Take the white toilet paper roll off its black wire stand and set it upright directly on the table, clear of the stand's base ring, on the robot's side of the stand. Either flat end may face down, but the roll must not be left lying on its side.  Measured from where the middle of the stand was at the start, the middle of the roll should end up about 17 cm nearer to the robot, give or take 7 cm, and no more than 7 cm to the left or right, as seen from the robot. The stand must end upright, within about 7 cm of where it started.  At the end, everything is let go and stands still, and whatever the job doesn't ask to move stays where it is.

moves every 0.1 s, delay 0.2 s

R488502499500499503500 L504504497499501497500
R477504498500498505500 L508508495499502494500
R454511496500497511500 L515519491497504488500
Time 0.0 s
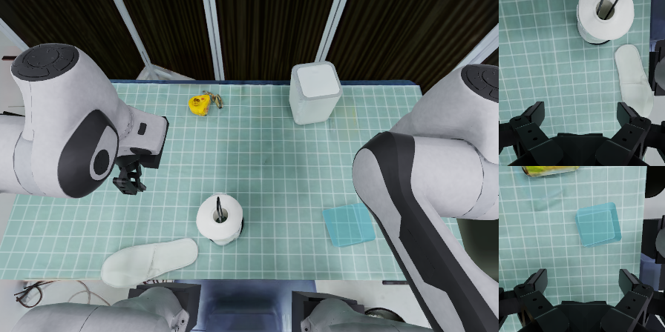C568 R568646294499600499494499400085e560559177 L444645301499600499490499401085e434560184

R437517493500495515500 L520529487496506483500
R423526491500493518500 L523540485495508479500
R416533490500493520500 L523547485495509477500
R415540489500492521500 L522552486494509476500
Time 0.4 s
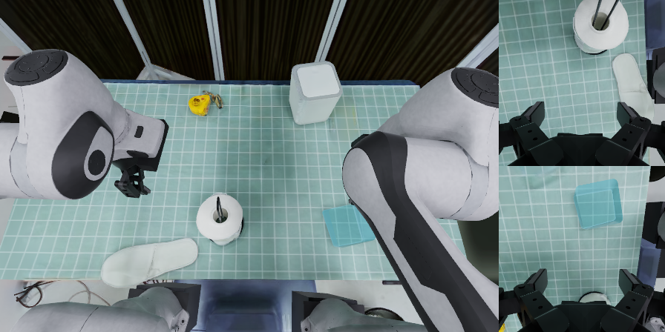C568 R553648293486599498498498400085e563559177 L448649299513599497485498401085e431559185

R417546490499492521500 L520554488494509476500
R422554491498492520500 L518556491493509476500
R426560493498493520500 L516556493493509477500
R439561495497493518500 L512551495493508480500
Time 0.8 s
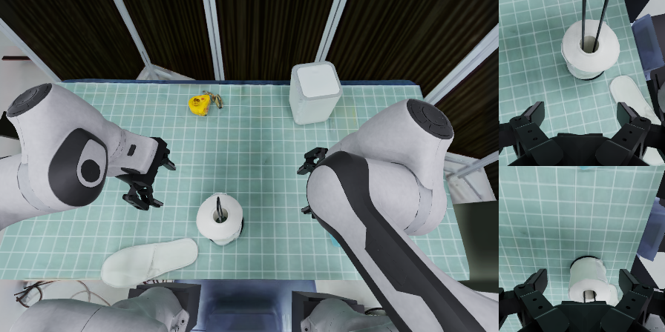C568 R526658290464593498506500400085e568557182 L454662295537592490475500403085e426558191

R452559497497494515500 L509547497493507483500
R469549500497496510500 L507537499495506488500
R479539503498497507500 L505529501496505492500
R489525504498499504500 L503518504497503496500
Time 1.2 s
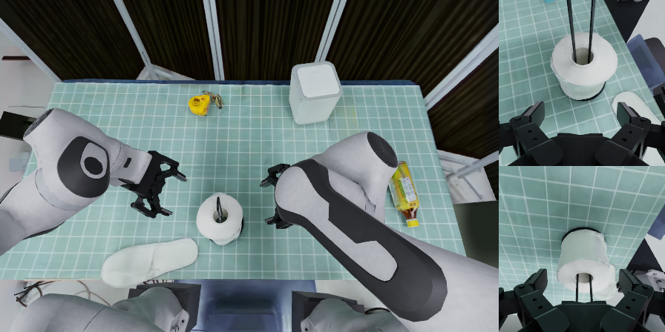C568 R509673287447585494513501401085e570553196 L457675292554582483468501405085e423554204

R493513506 L502510505498502498500
R496506506 L502505506
R496503505 L502504505
R497503503 L502504503
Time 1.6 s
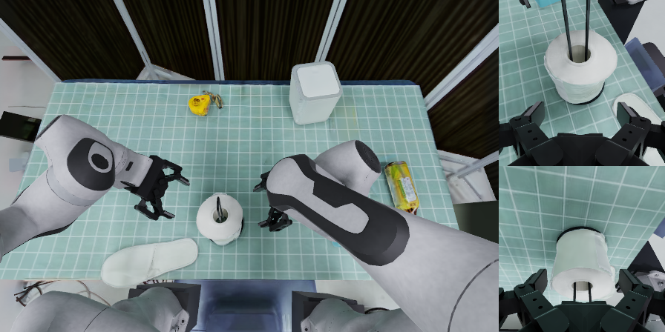C568 R507679287445583492514499401085e568552206 L457678292556580480466500406085e424553211

R497504502 L503504502
R498504502 L502505502
R499504502 L501504502
R499504502 L500503501
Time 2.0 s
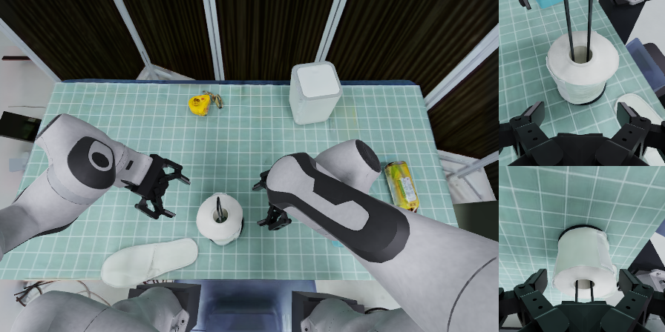C568 R506679287444582492513500401085e567552206 L458679293557580480466501406085e424552213

R500503502
hold
hold
L501498499
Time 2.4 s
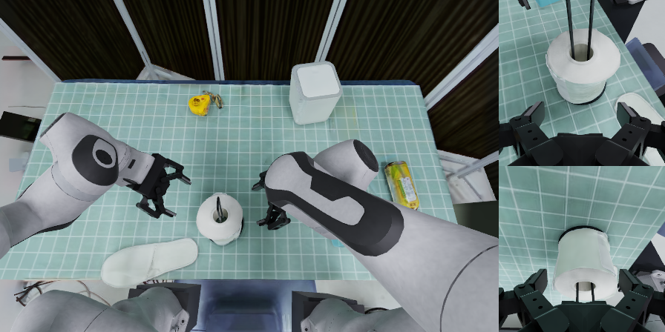C568 R506680288444583492513499401085e567551208 L457680293556580479465499406085e425552215

L501498499
L501498499
L500498499
L500498499
L500498499
L500498499
L500498499
R499506498 L503506498
R498515497 L506514496
R493529496 L511528494
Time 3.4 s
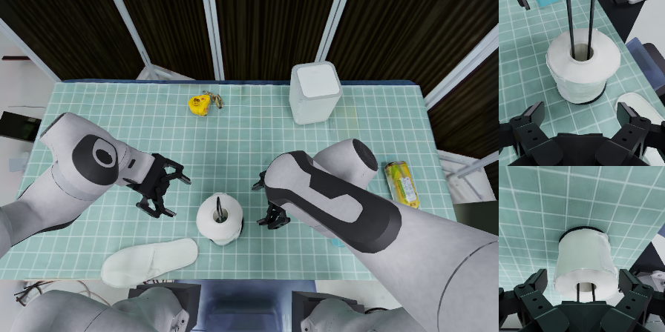C568 R506680288444583492513499401085e566551209 L457680293557580479465500406085e425552216

R490542494 L514542491
R486548493499499497500 L517551489
R482549494499498496500 L517554487498500504500
R478541497499498497500 L517548488498501505500
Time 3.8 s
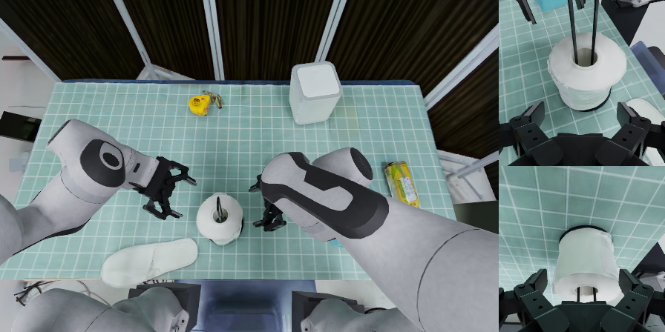C568 R503687287442581494512501401085e562552215 L463685292560578481466503406085e427552220

R474533500499498497500 L516540489499501505500
R474523502 L515530490499501505500
R475516502 L515522490500501504500
R478509501 L512515491500501504500
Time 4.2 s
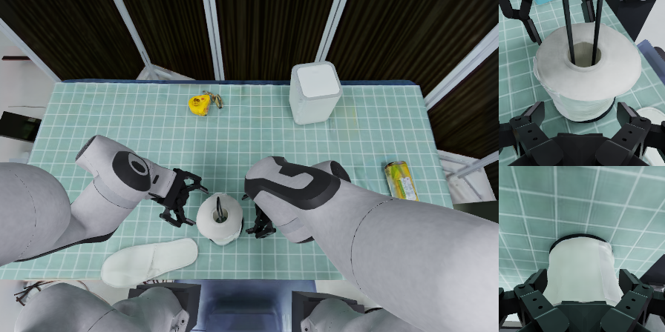C568 R497697285444582493513500401085e554553225 L469695290560578480466501406085e431552230

R482505500 L510512491500501504500
R486503500 L507510492500500504500
R488502501 L506509492500500504500
R489500501 L504508493500500503500
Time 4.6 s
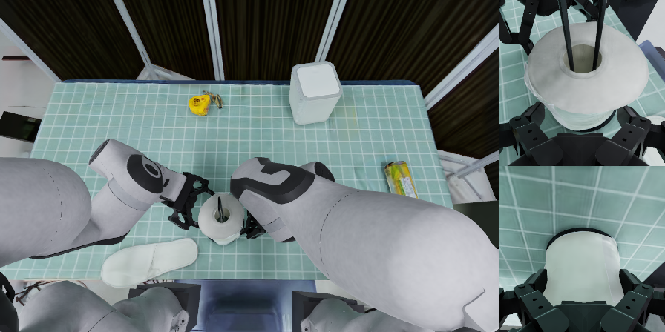C568 R493699285445583492514500401085e550554228 L473697289559578479466501406085e434552232

R490499501 L503506494500500503500
R490493501 L502500495500500503500
R491486502 L502494495500500503500
R491472502 L502480496500500503500
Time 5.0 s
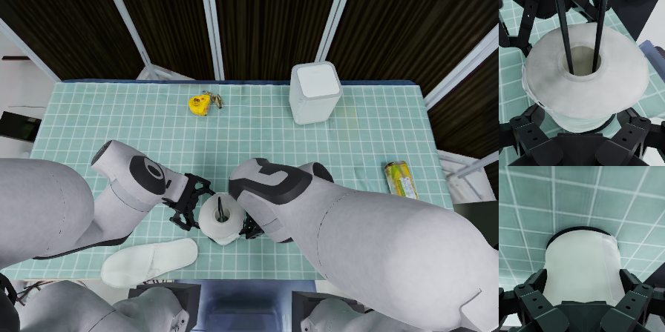C568 R492699285445583493514501401085e550553227 L474697288559578479465501406085e433552231

R491458502 L502466496500500503500
R491440502 L502448496
R492427500 L503435495
R494418496500501503500 L504428492
R496414493500501504500 L505425489
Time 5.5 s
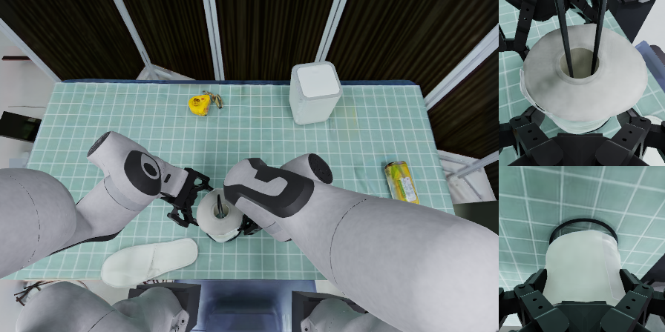C568 R491690287448585492515500401085e556552221 L473687290557580478465500407085e429552221

R498413491499501503500 L506426488
R498415491 L506428488
R498417492 L506430488
R498419493 L505432489498500503500
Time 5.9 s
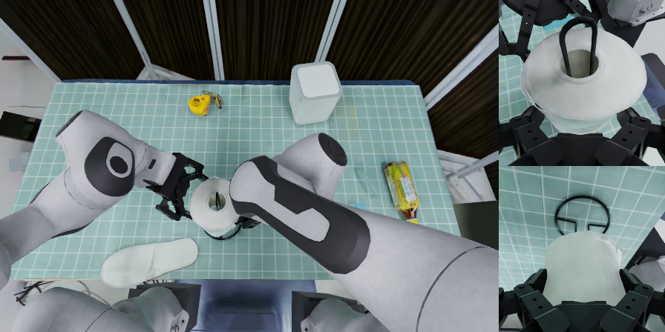C568 R491669287445583491515500401085e567552205 L473665290559578480465502406085e421555201

R497420495 L504434490498499504500e500515460
R497421496 L504435492498499504500e502513468
R497427496 L504441492498499505500
R498433497500502498500 L504447492498500505500
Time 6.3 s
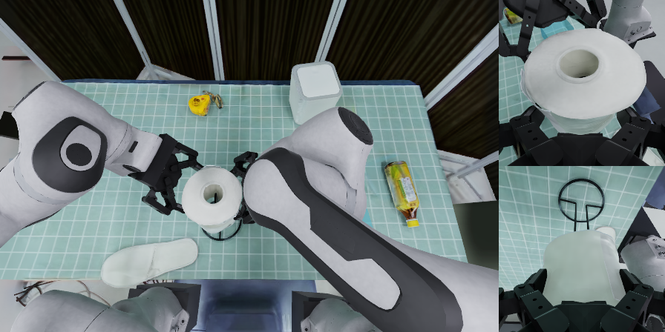C568 R491647287443582491516500401085e574555192 L473644289560577480465503406085e419560189

R498444497500502497500 L504459492498500505500
R498454497500503497500 L505468492498499505500
R499466497500503497500 L505480492498499505500
R499474497500502497500 L505488492498499505500
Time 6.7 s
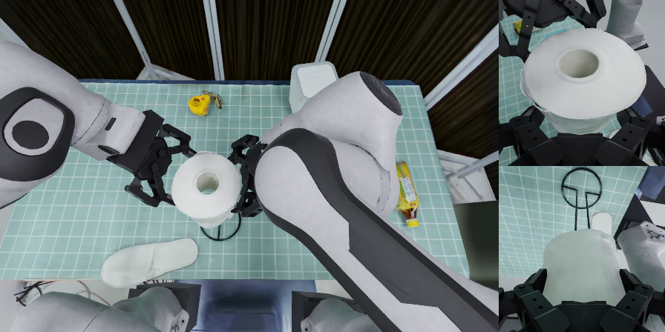C568 R490631286442581491516500401085e576557186 L473627289560577480465503406085e419562184

R499482497500502496500 L505496492498499505500
R500487497500503496500 L506501492497499505500
R500489496500503496500 L506503492497499505500
R500490496500503496500 L506504492497499505500
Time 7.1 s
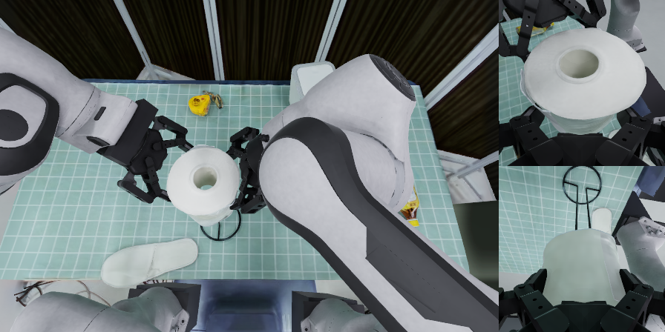C568 R490627287442581491516500401085e577557185 L473623289560577481465504406085e419562183

R500490497500503496500 L506504492498499505500
R500490497500503497500 L506504492498499505500
R500490497500503497500 L506504492498499505500
R500490497500503497500 L506504492498499505500
R500490497500503497500 L506504492498499505500
R500490497500503497500 L506504492498499505500
R500490497500503497500 L506504492498499505500
R500490497500503497500 L506504492498499505500
R500490497500503497500 L506504492498499505500
R508489502500503497500 L514504497498499505500
R516487507500503497500 L523503502498499505500
R531487516501503497500 L538504512498499505500
R545487526501502497500 L553504521497500504500
R556494533501502497500 L564511528496500503500
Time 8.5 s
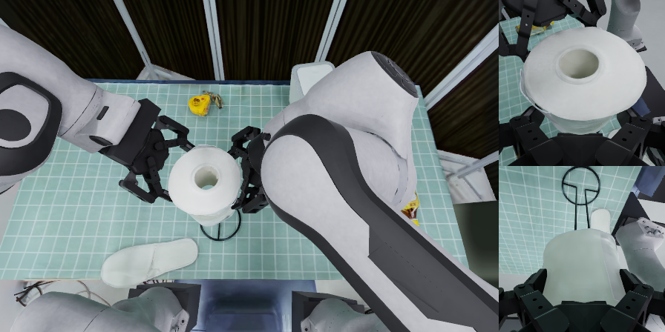C568 R492626287443582490516499401085e577557185 L475623290559579482466504406085e419561185

R561501537501502497500 L570518533495500503500
R559519538500502497500 L567535534495500503500
R554534537499501497500 L563547533495500504500
R544555531498500496500 L553565527496500503500
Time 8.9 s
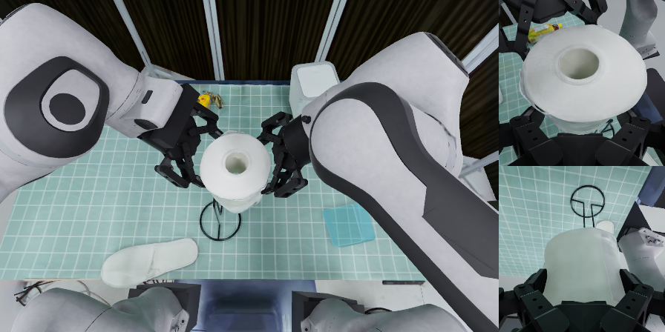C568 R509626296442581493514502401085e576557187 L491624299559579482466504406085e422557196

R535570527498500496500 L545577523497501503500
R524583520499500495500 L533587516498501502500
R515590513499500496500 L525593509
R507592507499500497500 L517595503
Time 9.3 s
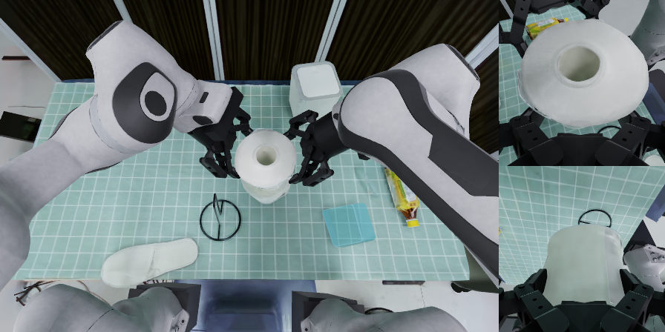C568 R522643304443582493514501401085e574554196 L504643307558579480466502406085e430552213

R501591504 L511594500
R498588502 L508591498
R497585502 L507589498
R496577502 L506580498
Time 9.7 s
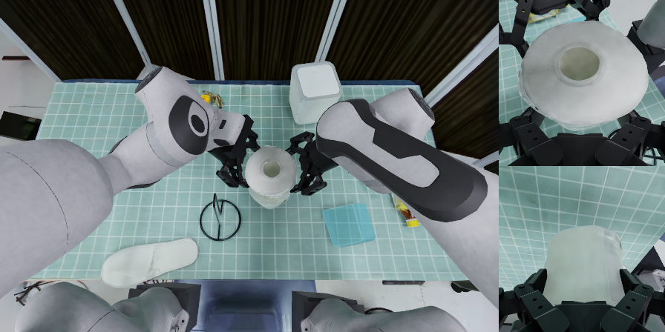C568 R525671306444582494514502401085e568552212 L507671308558579479466501406085e439552229

R496570502 L506573498
R496556503 L506559499
R497543505 L507547502
R497529507 L507533504
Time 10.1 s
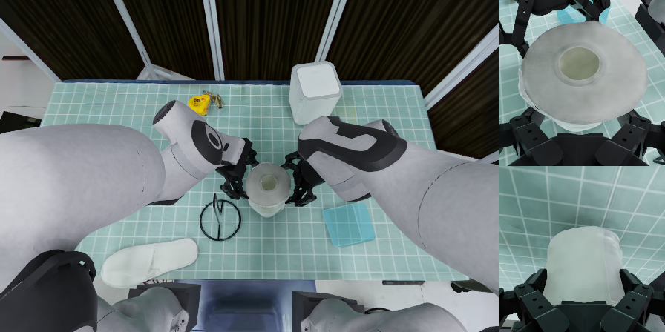C568 R525693304444583493514501401085e560553229 L506692307558579479466500406085e448555243

R496519508 L507523505
R495511507 L506516504
R494507506 L506512503
R496504505 L504511503
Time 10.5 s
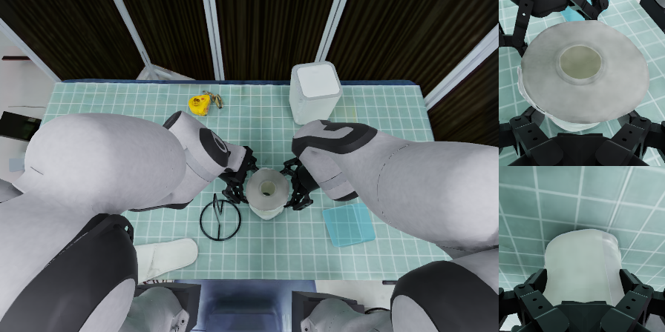C568 R525701305445583492514500401085e556556238 L507699307558579478465500406085e452558249

R498504505 L502511504
R503503506 L497510506
R508502506 L492509508
R513498507 L485505513
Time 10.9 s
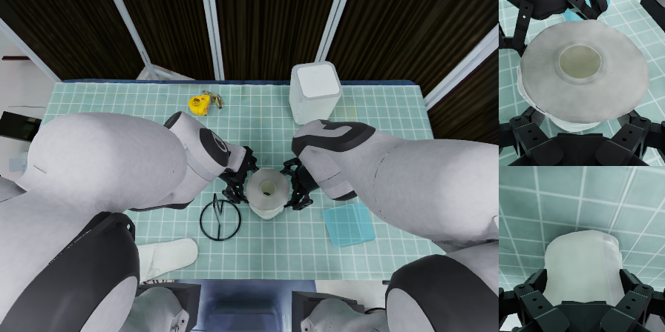C568 R525701305445583492514500401085e555556238 L507699307558579479465500406085e452558250

R518493507500500498500 L479501517
R519480504500501492500 L470490523
R518467501500501486500 L465479526
R505450498501504480500 L459467529
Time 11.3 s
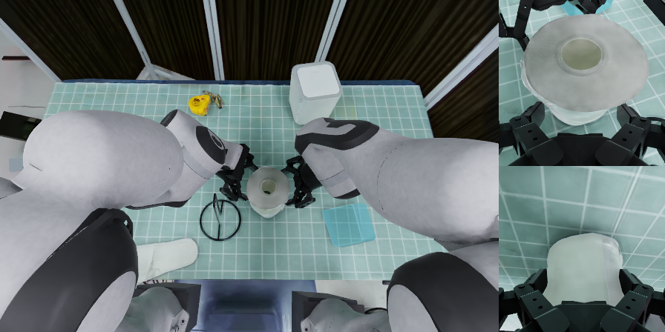C568 R529701307447584493514501401085e556555236 L503699311558579480466501406085e450558250

R491436493503506476500 L456458530
R472436476505507474479 L456454529
R461441460506507473479 L458455526
R462459456505507474479 L465463520498499503500
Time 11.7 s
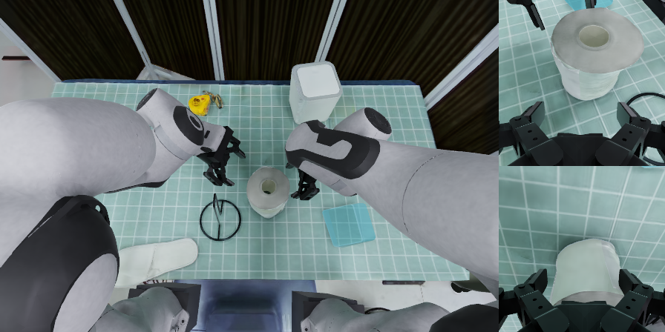C568 R529688309468594494510497401085e560553225 L491688321558579480465502406085e446557248

R470475459505507474493 L471471515498499503500
R486489470503507479500 L480483508498500503500
R499497482501506483500 L487492503497500504500
R510500492500505489500 L491498500497500504500
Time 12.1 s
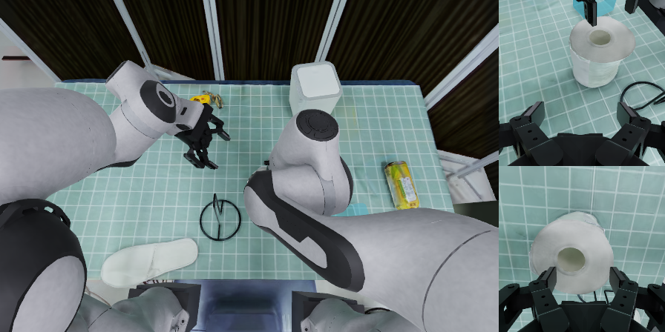C568 R513677297490600500504500400064e563551209 L482677327559578481466503406085e441555245

R515500498500504492500 L494501498497500504500
R516499501500503494500 L494501498498500504500
R515499500500502494500 L494502498498500504500
R513499499500502495500 L494502498498500504500
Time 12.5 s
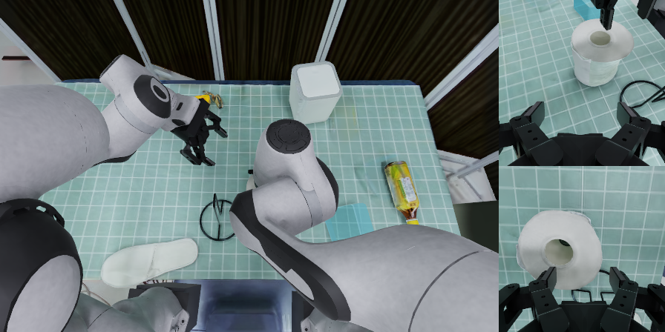C568 R513678295495600500501500400064e561551207 L482676328559578480465503406085e441555244

R511498499500501495500 L495501499498499503500
R509498500500501496500 L497500500
R506497500500501497500
R503497500
